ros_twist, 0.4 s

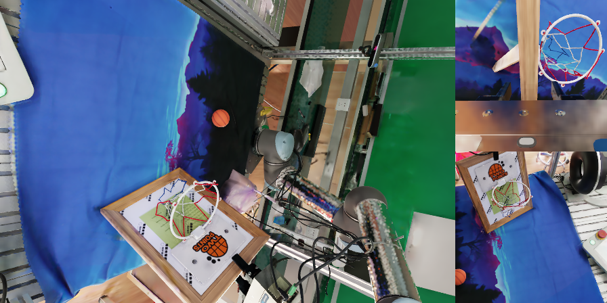R 513 271 313, -5 -32 -94, 37 -88 28, 51. Camera 990 -37 579, -81 10 -58, -59 -18 79

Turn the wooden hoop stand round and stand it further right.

twist: {linear: {x: -0.001, y: -0.003, z: -0.025}, angular: {x: -0.08, y: -0.02, z: 0.00}}
gripper: {position: 0.046}
